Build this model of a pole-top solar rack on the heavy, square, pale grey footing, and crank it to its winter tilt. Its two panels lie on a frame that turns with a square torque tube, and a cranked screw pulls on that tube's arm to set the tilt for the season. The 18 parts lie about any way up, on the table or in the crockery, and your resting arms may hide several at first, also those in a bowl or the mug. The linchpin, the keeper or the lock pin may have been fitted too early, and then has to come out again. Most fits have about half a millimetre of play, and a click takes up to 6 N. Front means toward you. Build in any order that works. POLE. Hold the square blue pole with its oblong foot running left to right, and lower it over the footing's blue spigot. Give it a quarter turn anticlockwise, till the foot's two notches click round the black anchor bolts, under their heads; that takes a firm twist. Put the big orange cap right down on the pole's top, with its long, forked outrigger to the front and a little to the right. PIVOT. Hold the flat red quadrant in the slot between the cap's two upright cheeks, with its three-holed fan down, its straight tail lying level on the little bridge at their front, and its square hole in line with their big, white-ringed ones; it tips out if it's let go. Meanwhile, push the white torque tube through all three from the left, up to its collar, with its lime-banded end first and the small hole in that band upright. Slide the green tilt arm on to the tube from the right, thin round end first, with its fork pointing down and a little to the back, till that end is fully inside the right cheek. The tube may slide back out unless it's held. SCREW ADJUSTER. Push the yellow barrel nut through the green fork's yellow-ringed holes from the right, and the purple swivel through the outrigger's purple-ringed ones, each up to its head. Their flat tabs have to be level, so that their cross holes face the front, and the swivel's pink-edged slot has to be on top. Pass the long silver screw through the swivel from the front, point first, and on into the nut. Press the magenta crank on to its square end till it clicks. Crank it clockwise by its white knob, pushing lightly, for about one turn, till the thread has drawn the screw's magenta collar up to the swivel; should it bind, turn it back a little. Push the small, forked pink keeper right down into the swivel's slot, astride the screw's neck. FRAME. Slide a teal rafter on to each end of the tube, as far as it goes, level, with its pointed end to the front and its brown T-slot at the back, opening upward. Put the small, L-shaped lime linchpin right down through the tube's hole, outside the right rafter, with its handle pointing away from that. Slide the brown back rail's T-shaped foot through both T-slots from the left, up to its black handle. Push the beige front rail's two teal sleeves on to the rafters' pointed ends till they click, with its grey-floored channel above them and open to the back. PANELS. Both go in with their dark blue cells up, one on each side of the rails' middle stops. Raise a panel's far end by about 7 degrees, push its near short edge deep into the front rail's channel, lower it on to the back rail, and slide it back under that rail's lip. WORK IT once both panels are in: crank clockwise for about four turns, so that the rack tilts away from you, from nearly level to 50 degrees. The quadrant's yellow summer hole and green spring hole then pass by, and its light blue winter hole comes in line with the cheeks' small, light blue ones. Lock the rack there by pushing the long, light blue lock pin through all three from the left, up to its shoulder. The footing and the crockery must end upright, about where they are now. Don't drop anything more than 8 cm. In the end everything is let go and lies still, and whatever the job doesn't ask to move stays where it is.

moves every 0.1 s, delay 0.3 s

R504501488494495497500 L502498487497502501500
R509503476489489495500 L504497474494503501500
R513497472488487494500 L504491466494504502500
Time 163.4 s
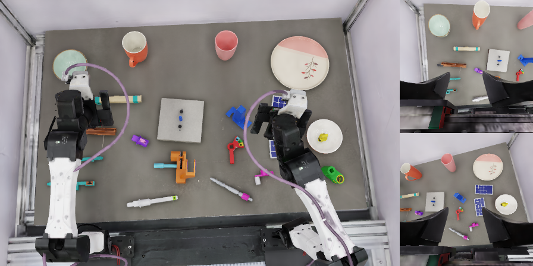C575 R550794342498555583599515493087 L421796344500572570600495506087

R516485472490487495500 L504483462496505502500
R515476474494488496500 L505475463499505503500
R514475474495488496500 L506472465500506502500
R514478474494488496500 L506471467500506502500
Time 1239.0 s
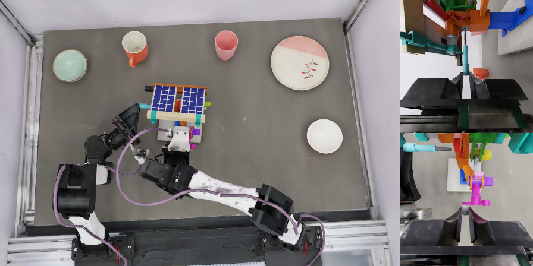C575 R481831323502563578600501497015 L449825357575499566499600502015

R503504500
R503504500
R503504500
R502503499
R502503499
R502502499
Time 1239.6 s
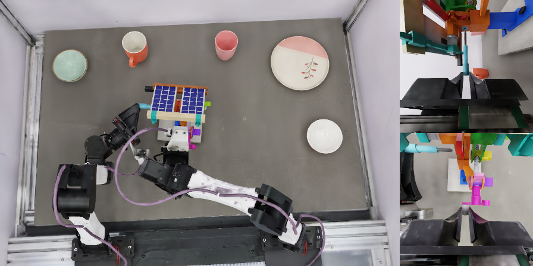C575 R481831323502563577600500496015 L449825357575499566499600502015

R502502499
R501502499
R501501499
R501501499
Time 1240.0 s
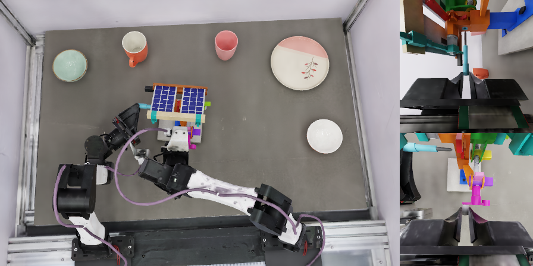C575 R482831323503563577600499496015 L449825357575499566499600502015

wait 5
R501497499
R501494499500500499500
R501489501
R501486503
R502484504
R502484503
R504483502
R506483502
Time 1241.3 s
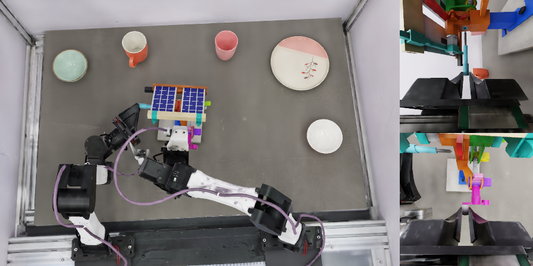C575 R482829323504563577600498496015 L449825357575499566499600502015

R509483502
R512482502501501502500
R511482502
R511483502
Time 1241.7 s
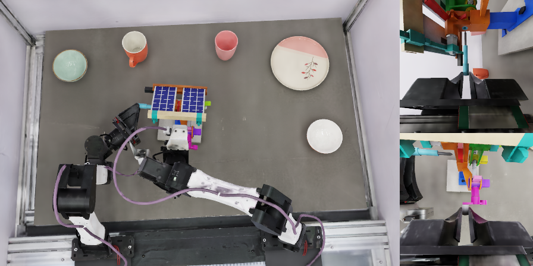C575 R482827323504563577600497497015 L449825357575499566499600502015

R510485502
R509488502
R509489502
R509489502
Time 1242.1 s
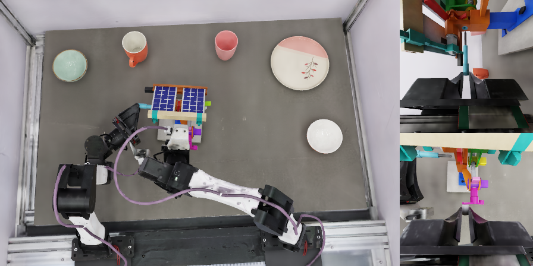C575 R483826323504563577600498496015 L449825357575499566499600502015

R508490502
R506493502
R503499501
R498503501
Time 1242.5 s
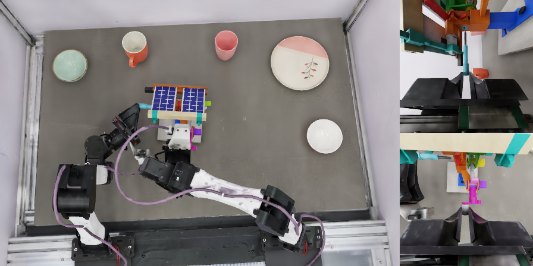C575 R484823323504563578600499496015 L449825357575499566499600502015

R497504500
R497503500
R497503500
R497503500
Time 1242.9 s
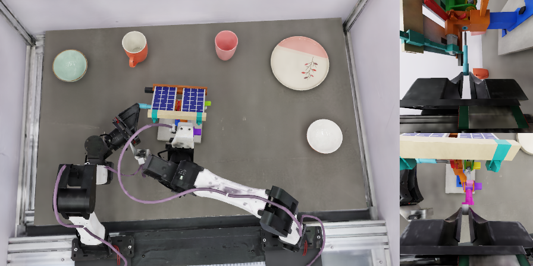C575 R486822323504563578600499495015 L449825357575499566499600502015

R497503500
R498502500
R498502500
R498502500
hold
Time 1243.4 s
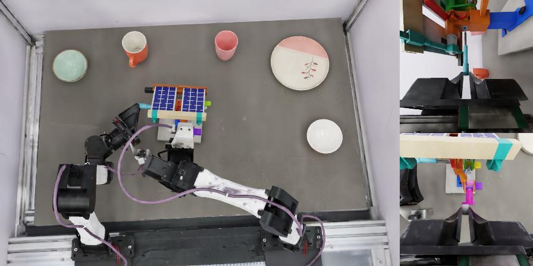C575 R485822323504563578600499496015 L449825357575499566499600502015

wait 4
R501499501500498500500
R504498501500497499500
R508496501
R514494501
R516494501
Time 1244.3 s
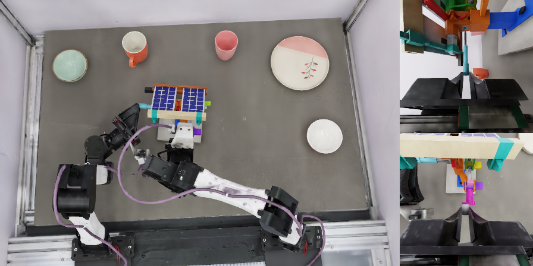C575 R485823323503563578600499497015 L449825357575499566499600502015

R519495501499500500500
R520498501
R521501501
R521504501
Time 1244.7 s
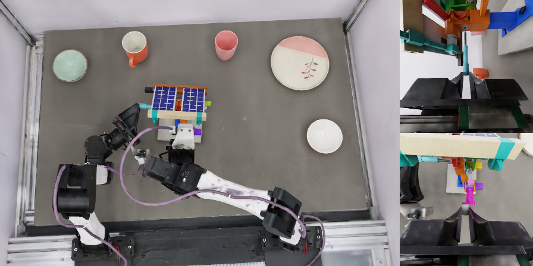C575 R486822323501562579600500499015 L449825357575499566499600502015

R520507500498501498500
R519511500497501497500
R518514500497501497500
R516518500497501496500
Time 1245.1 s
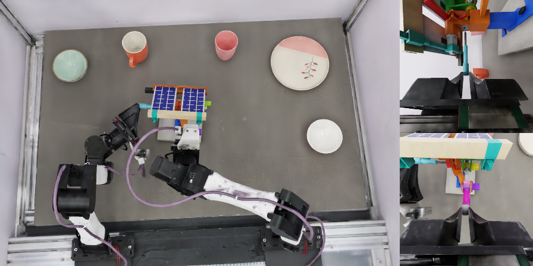C575 R489822323499561580600503499015 L449825357575499566499600502015

R515522500497501495500
R514526499496500494500
R512529498495500493500
R512528497495500492500
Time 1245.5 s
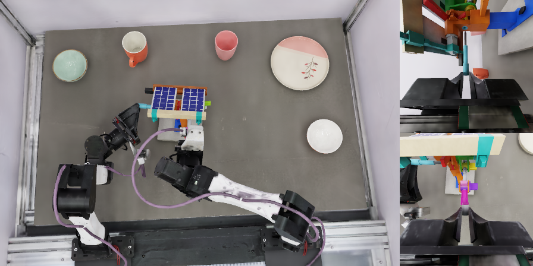C575 R490823323497559580600507498015 L449825357575499566499600502015

R505523498496500494500
R500519498496500496500
R497518498496500498500
R493516498497500499500
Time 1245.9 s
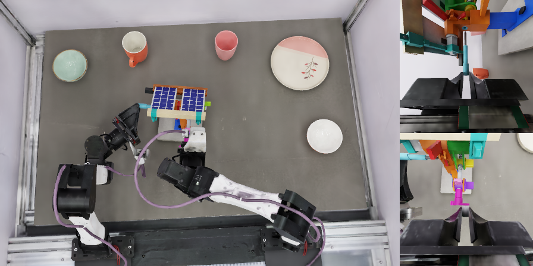C575 R493827323501560580600502498015 L449825357575499566499600502015

R490513499
R488510499
R489505499498500503500
R490500498499500504500
